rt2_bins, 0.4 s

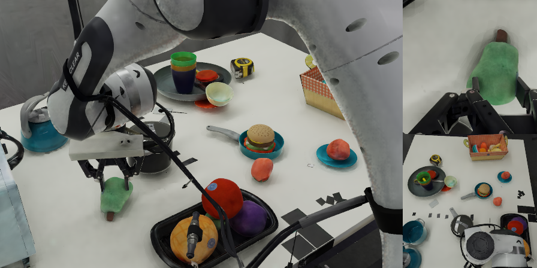R 630 101 46, 0 0 -100, 49 87 0, 48. Camera -101 368 698, 68 -46 -57, -56 -83 0

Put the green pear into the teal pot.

0 129 128 140 128 128 128 228
